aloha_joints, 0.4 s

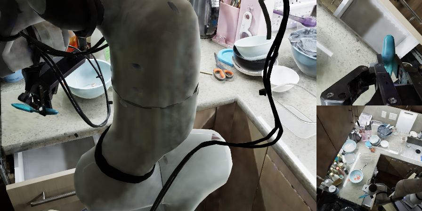R joints 25 -6 25 -144 3 144 -24, 312 361 153, 5 5 -100, -95 32 -4, 20. Camera -387 -75 784, 76 14 -63, 18 -98 0
[0.434, -0.098, 0.430, -2.511, 0.056, 2.505, -0.414, 0.22]

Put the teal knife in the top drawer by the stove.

[0.430, -0.052, 0.565, -2.508, -0.066, 2.343, 0.269, 0.00]
